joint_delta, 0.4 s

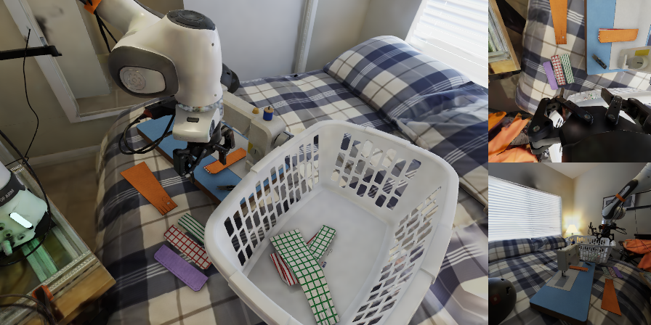R joints -23 5 -23 -131 6 135 50, 368 -371 274, 2 3 -100, 99 -15 1, 85. Camera 91 -713 732, 55 45 -70, 65 -76 2

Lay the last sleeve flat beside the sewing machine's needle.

R521472512406456590556494
